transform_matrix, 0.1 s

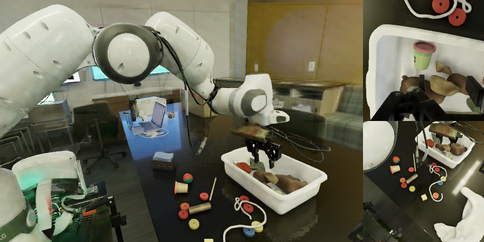R 781 18 164, 11 -7 -99, -17 98 -9, 60. Camera 261 -432 555, 36 88 -30, 92 -40 -7
matrix: -0.979 -0.174 0.109 0.781 -0.182 0.981 -0.072 0.018 -0.095 -0.090 -0.991 0.164; gripper: 0.060

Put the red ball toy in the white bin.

matrix: -0.932 -0.354 0.085 0.737 -0.358 0.932 -0.050 0.056 -0.061 -0.077 -0.995 0.172
